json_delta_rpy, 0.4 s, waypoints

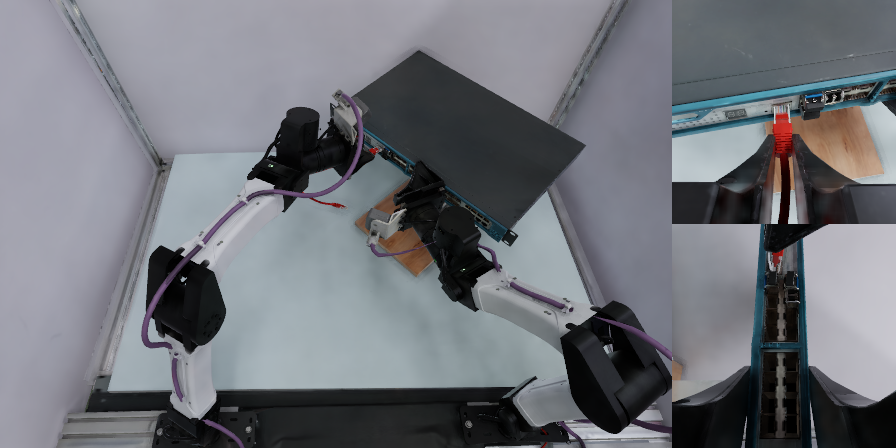R 422 -131 294, 93 38 3, -2 -3 100, 42. L 480 -36 303, 54 -81 -24, -84 -55 -4, 12. Camera -124 20 925, 56 2 -83, -2 -100 -3

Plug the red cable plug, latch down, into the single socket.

{"right": {"position": {"x": 3.3, "y": 2.4, "z": 1.0}, "rotation": {"roll": -0.3, "pitch": -0.5, "yaw": 0.5}, "grip": 0.40}, "left": {"position": {"x": 1.9, "y": -0.8, "z": 2.5}, "rotation": {"roll": -8.5, "pitch": -6.1, "yaw": 10.2}, "grip": 0.00}}
